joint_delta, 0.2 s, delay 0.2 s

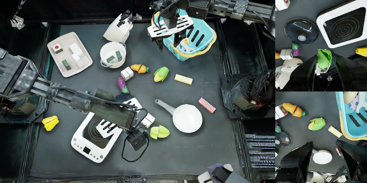R joints -27 6 2 3 84 45, 147 -128 184, -6 -3 -100, 32 -95 1, 48. L joints -19 27 -14 9 97 31, -90 76 132, 27 26 -93, -64 77 3, 30. Camera -267 -10 806, 36 0 -93, -2 -100 -1

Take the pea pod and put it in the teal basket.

R629641286561594645499 L559506455549436766470
